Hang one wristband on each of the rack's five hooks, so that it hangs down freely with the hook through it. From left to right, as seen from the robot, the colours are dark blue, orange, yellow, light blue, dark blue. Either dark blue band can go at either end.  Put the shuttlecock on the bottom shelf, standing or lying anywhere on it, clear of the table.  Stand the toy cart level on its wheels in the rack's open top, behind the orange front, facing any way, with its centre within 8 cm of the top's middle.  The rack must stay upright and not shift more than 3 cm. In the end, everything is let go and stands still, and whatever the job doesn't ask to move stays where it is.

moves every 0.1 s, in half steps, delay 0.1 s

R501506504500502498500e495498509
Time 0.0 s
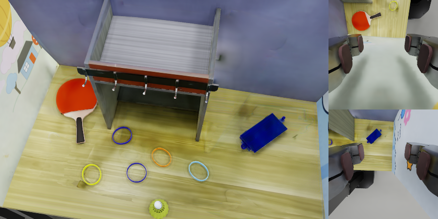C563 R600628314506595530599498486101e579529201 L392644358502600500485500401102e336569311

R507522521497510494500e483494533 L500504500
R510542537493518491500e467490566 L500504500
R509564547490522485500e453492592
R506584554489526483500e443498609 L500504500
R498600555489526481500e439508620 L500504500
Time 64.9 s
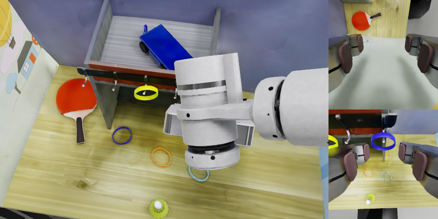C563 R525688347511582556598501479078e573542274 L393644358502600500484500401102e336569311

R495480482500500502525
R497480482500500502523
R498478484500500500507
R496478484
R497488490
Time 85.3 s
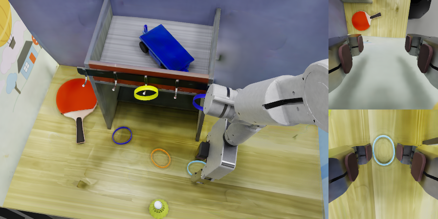C563 R527767335480598505523500597067e550583299 L393644358502600500484500401102e336569311

R500506500
hold
R500504500
R500504500
R500504500
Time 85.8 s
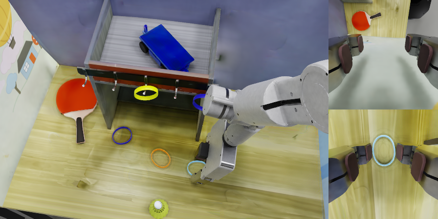C563 R526768335480598505523500597068e550584299 L393644358502600500484500401102e336569311

R500504500
R500506500
R500504500
R500504498498500500496
R500504500
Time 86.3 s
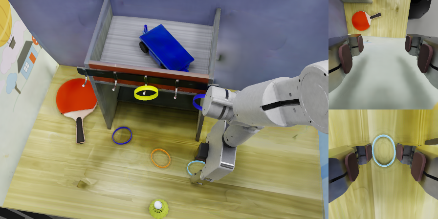C563 R526769335480598505523500597065e550585299 L393644358502600500484500401102e336569311

R500504500
R500504500
hold
R500502498500500500491
R502502500502500500490
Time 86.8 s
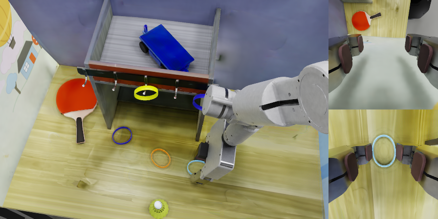C563 R526770335480598505524500597057e550586300 L393644358502600500484500401102e336569311

hold
R500498500500500500507e491500495
Re491502495
hold
R500500500500500500505
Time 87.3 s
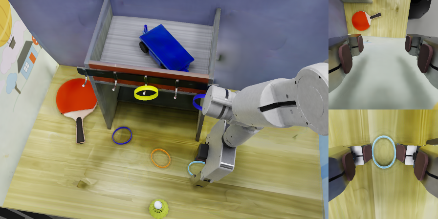C563 R526770335480598505524500597052e549586299 L393644358502600500484500401102e336569311

hold
hold
hold
hold
hold
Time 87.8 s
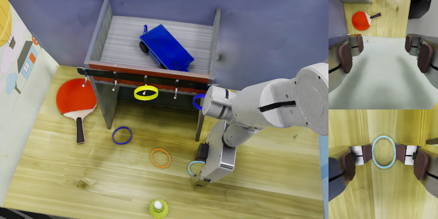C563 R526770335480598505524500597053e549586299 L393644358502600500484500401102e336569311

R500500500500500500496
hold
R500500500500500500506
hold
R500500500500500500505
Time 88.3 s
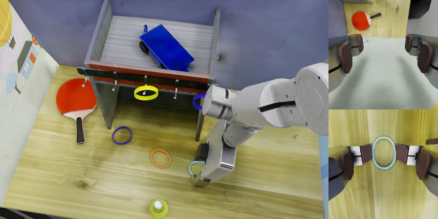C563 R527769335480598505524500597047e549586299 L393644358502600500484500401102e336569311

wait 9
R500498500
R500496500
R502488500
R504480499
R506476501
R506476501
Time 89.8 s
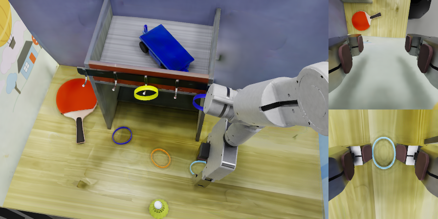C563 R527767335480598505523500597047e549584298 L393644358502600500484500401102e336569311

R504476499
R504476499
R502486502
R500496502
hold
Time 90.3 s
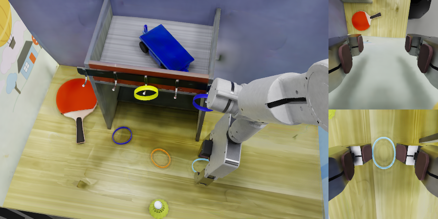C563 R529762335480598505524500597047e549579297 L393644358502600500484500401102e336569311

hold
R494500499e498498498
R477500497503506506500e504498501
R459502496506516511500e515494504
R450502493508522511500e521492507
R448498488508528511500e527490508
